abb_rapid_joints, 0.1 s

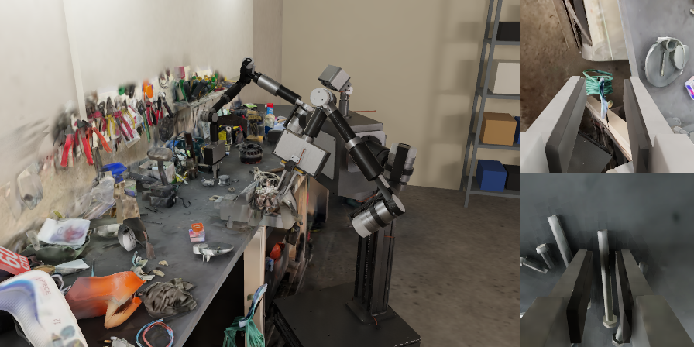R joints 35 46 -47 -97 114 68 78, 429 -457 19, -1 0 -100, -65 -76 0, 12. L joints -11 43 -40 -100 93 -117 87, 444 428 286, 43 -7 -90, 60 -72 34, 18. Camera 948 1616 805, -32 -88 -34, -94 34 0
T_ROB_R: MoveAbsJ [34.6,46.0,-47.2,-96.5,113.7,67.7,77.7], vmax, fine, tool0;
T_ROB_R: g_MoveTo 11.6;
T_ROB_L: MoveAbsJ [-10.6,42.6,-40.2,-100.4,92.9,-117.1,87.0], vmax, fine, tool0;
T_ROB_L: g_MoveTo 18.4;

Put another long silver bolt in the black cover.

T_ROB_R: MoveAbsJ [34.4,46.2,-47.3,-96.7,113.4,67.4,78.0], vmax, fine, tool0;
T_ROB_R: g_MoveTo 10.8;
T_ROB_L: MoveAbsJ [-10.3,42.6,-40.2,-100.6,92.9,-116.8,86.8], vmax, fine, tool0;
T_ROB_L: g_MoveTo 17.3;
